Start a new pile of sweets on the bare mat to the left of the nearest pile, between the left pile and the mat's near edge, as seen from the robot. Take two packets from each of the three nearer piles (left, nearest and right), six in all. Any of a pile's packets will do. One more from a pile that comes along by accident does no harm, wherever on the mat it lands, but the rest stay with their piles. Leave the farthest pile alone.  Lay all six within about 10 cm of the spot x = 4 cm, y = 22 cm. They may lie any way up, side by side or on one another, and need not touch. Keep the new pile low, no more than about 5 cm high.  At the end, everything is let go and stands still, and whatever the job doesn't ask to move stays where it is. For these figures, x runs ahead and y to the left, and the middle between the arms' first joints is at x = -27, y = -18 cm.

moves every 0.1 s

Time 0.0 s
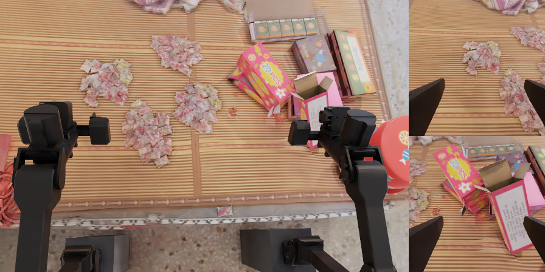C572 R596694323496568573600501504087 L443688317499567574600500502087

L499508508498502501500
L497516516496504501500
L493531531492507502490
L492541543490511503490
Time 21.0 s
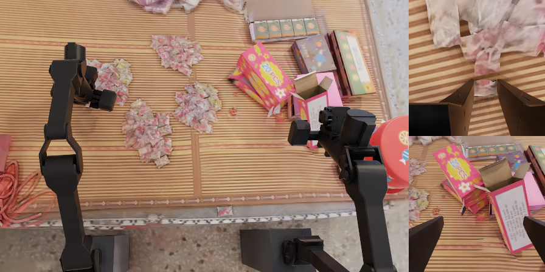C572 R596694323496568573600501504087 L434750350500600504598500480022

L500488500500500500495
L499483499501500500507
L498481497
L497481492
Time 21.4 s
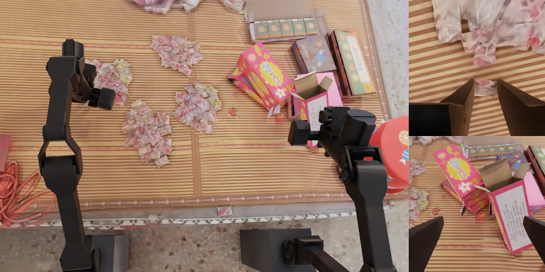C572 R596694323496568573600501504087 L434745349501600504598500480022

L496482489
L497490493
L498496498
L500497501
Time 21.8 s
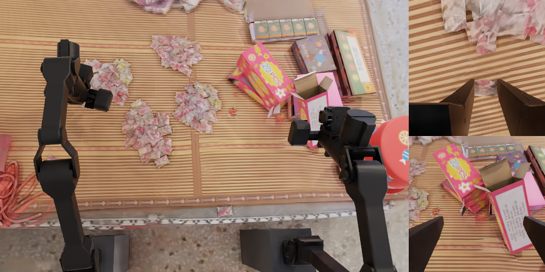C572 R596694323496568573600501504087 L433742347501600504598500480022

L500498500
L500497501
hold
L499497501
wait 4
L494501490499496500500
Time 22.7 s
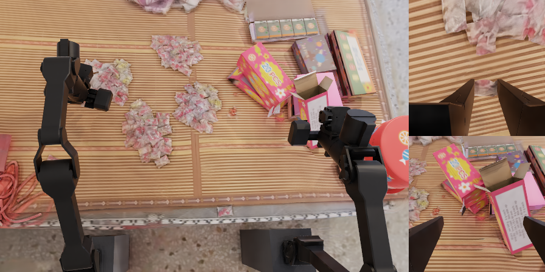C572 R596694323496568573600501504087 L433741346501600504598500480022

L488501481500492500500
L478501463500484500500
L470501449500478500500
L465502441499474500500
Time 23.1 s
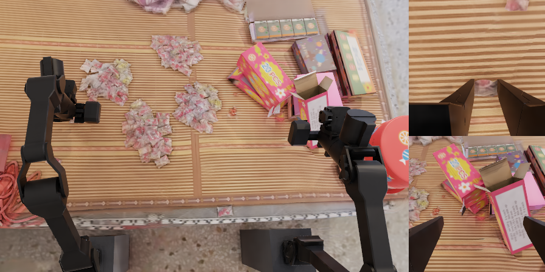C572 R596694323496568573600501504087 L424741330500600504600500503022

L466502442499472500500
L472507452499473500500
L477512461500475500500
L487515478500482500500
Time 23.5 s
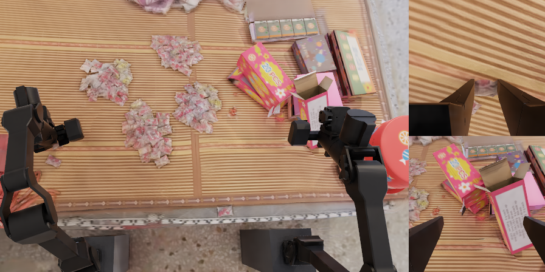C572 R596694323496568573600501504087 L414744312498600503593501538022

L494516490500487500500
L499510498500494500514
L499506499500498500514
L500501500500500500508
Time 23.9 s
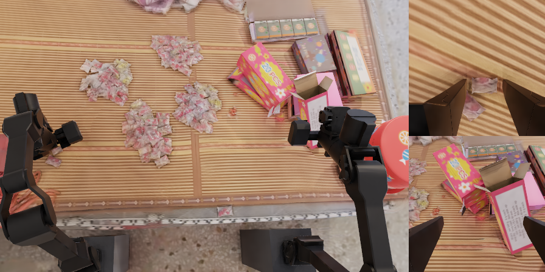C572 R596694323496568573600501504087 L414747310497600502589501545035

hold
hold
hold
hold
L504490500500498499500
